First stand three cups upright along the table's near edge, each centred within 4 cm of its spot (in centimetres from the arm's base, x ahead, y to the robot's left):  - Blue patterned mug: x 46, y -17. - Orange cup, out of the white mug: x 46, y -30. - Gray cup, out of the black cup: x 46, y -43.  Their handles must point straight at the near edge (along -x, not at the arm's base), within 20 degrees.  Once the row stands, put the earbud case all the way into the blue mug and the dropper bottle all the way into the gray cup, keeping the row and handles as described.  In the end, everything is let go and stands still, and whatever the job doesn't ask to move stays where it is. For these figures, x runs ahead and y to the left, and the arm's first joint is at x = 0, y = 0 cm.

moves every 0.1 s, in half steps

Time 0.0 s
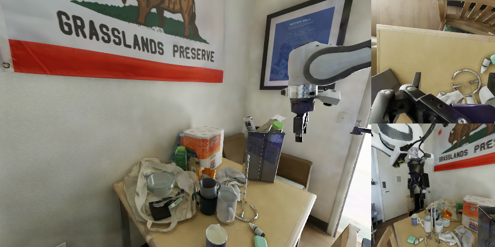C512 R618547393520598504431517429087e665471287

R482512490500496500460
R462524480498492502460
R422550458496480502460
R390572442494470504467
R366590428492458506477
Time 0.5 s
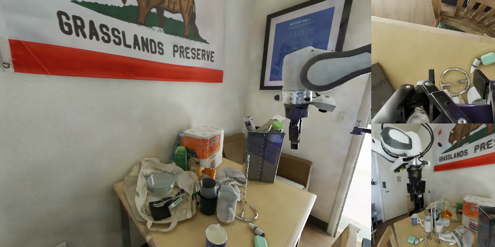C512 R607554387519598504438515423050e664471288

R358598424490450508486
R358600422488442508500
R360598424488438508500
R358598426488434510500
R358598426488432510500
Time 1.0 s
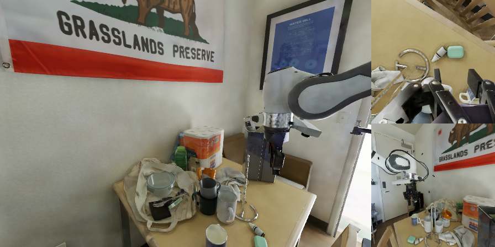C512 R580572372512599504470508405041e657471293

R358602428490430510500
R358604428490428510500
R360610430492430510500
R360614432492430510500
R366622438494436508500
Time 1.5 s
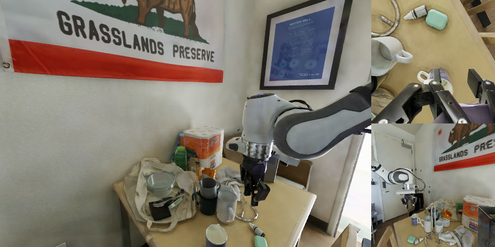C512 R555592357505600504513503401041e644474301

R370626442494440508500
R388622456496450506500
R404618470496458506500
R432598488498468504500
R452580502500476502500
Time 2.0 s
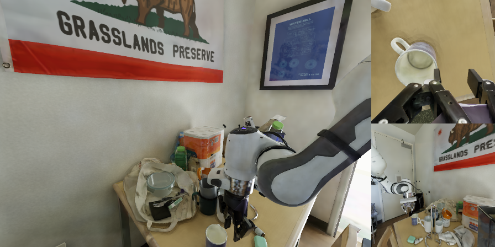C512 R539615347500600501539501408041e628480309

R468556510502484502500
R476538510502488502500
R482518510502490502500
R484506510502492502500
R486498510502494502500
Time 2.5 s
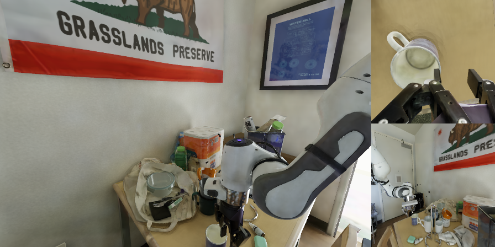C512 R536621348499600501543501410041e623484313

R488496510
R490496508
R490498508
R492498508
R494500506
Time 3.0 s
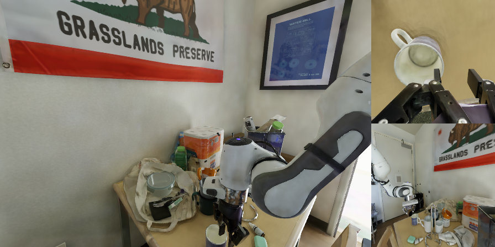C512 R535621348499600502545502411041e623484313

R498502504
hold
hold
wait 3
R498516512
R494534524500498500500
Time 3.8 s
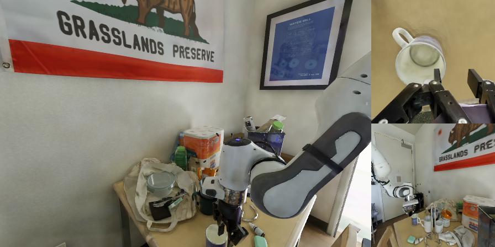C512 R535622349499600502545502411041e622485313

R494552522
R494564518
R494562510
R494554504
R494534502
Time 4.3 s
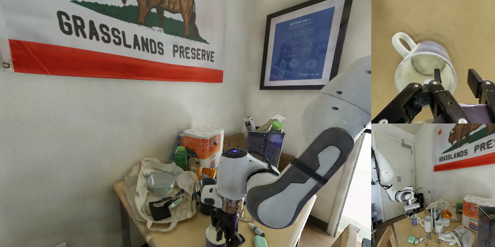C512 R534632351499600502547502412041e617489317

R494516502
R496504502500502500460
R498498502502502500460
R498498500502502500462
R500498500500502500471
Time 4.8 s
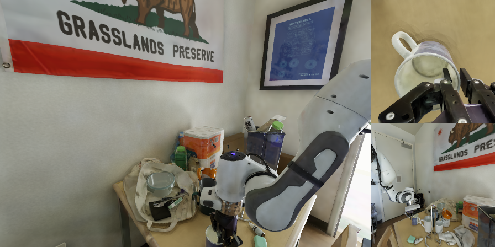C512 R534633352499600502547502412013e616490318

R500500498500502500481
R500500498500502500490
R500488498500502498493
R500476498500502498493
R500454498500502498493
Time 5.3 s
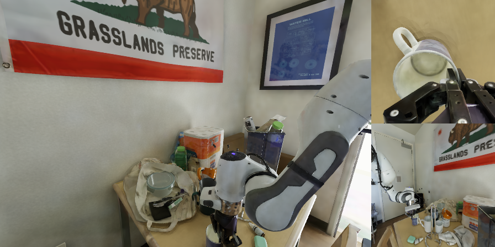C512 R534633352499600502547502412006e617490318

R502434496
R502424496
R504422492
R506438490
R506454486
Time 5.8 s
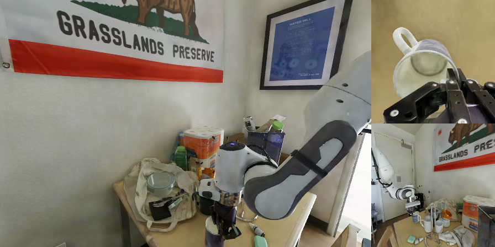C512 R533625354499600503547503412006e619487316

R508470486
R508478486
R508480486
R508480486
R508480488
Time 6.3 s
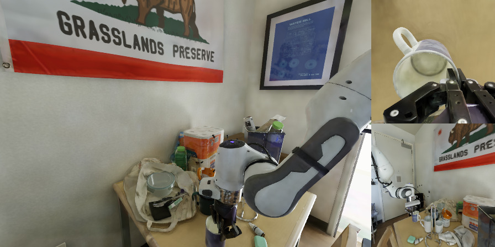C512 R533624352499600502546502411006e620486315

R506484492
R508490496
R508496500
R506502502
R502504502
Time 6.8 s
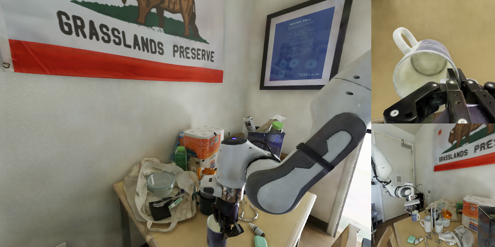C512 R534622352500600502545502411006e622485314

R498504500
R496502500
R494502500
R496502502
R496502502
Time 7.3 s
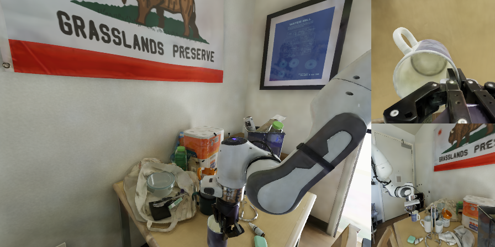C512 R534622351500600502546502411006e622485314

R496502502
R496502502
R496502502
R500476504500506502493
R502450506500512502493
R530402518500528502493
R560362528500542500493
R604348546502562498493
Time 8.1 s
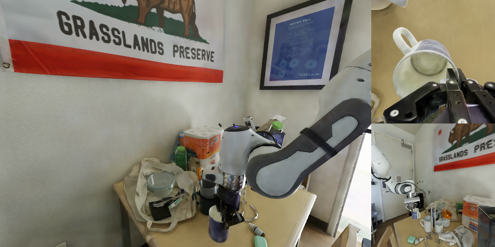C512 R536611355498600500535501406006e628481311

R638350558502574498493
R670384570502588496493
R684416576500598496493
R688460584500608496493
R684492588500614498493
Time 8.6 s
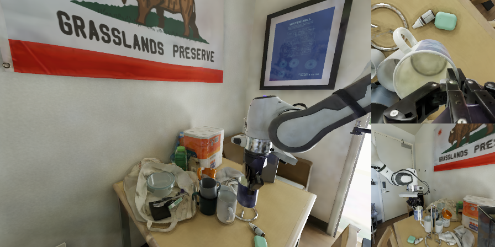C512 R565592372499600502480501402006e647473302

R674526590500618498493
R662546592500622498493
R648570596502622498493
R640586598504620498493
R628610598504614496493
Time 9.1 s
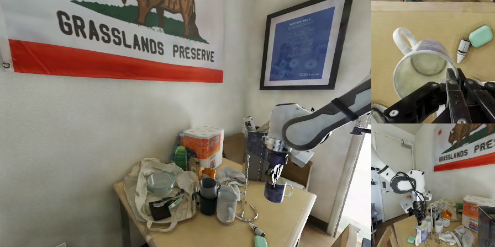C512 R595601390500600501419500441006e651473306

R622626598504610496493
R598634584502592494493
R578634570502576494493
R546616548502550496493
R520598534500532496493
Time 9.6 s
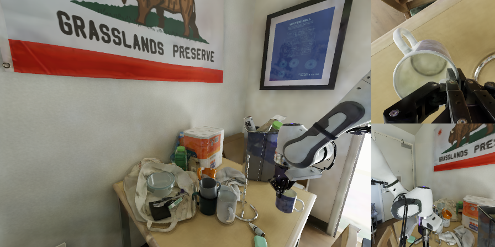C512 R613623402502600501401502486006e646478320

R504572524500518498493
R496554520500512498493
R496542518502508498493
R496538514502506498493
R498528512500506498493
